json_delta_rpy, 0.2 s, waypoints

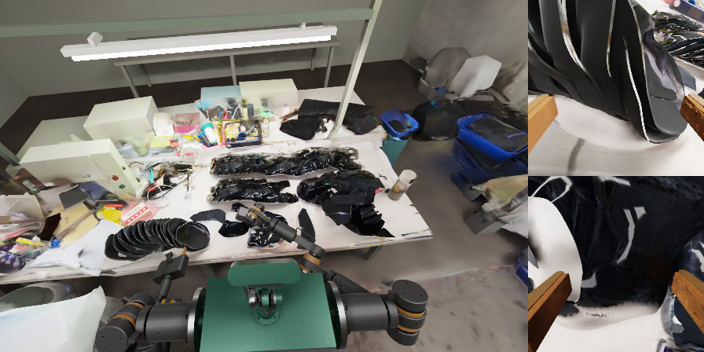R 529 97 56, 26 29 -92, -17 -92 -34, 59. L 358 430 90, 94 1 -35, 13 -94 33, 72. Camera -128 -4 1213, 65 -1 -76, -4 -100 -2

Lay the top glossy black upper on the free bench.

{"right": {"position": {"x": -2.0, "y": 1.3, "z": -1.3}, "rotation": {"roll": 0.3, "pitch": -0.1, "yaw": -0.1}, "grip": 0.79}, "left": {"position": {"x": 0.2, "y": 0.1, "z": 0.0}}}
